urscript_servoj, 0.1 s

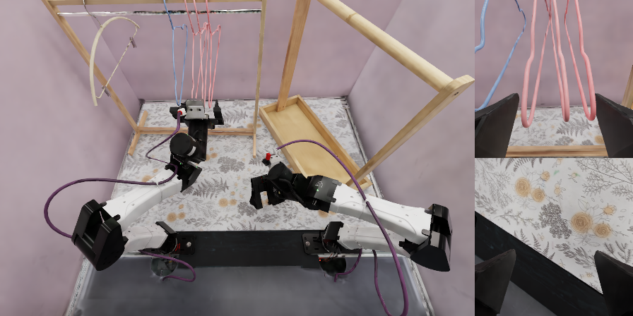R joints 60 62 47 -35 6 39, 139 -50 138, 41 51 -76, 41 -85 -34, 93. L joints -37 71 47 48 -33 13, 370 147 370, 94 -3 34, -3 -100 0, 87. Camera -131 25 852, 52 2 -86, 0 -100 -2
servoj([1.0524, 1.0897, 0.8254, -0.6040, 0.0983, 0.6775]) # right
rq_move(2) # right
servoj([-0.6502, 1.2455, 0.8118, 0.8445, -0.5704, 0.2313]) # left
rq_move(17) # left

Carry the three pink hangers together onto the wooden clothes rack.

servoj([-0.6453, 1.2477, 0.8364, 0.8503, -0.5490, 0.2239]) # left
rq_move(16) # left
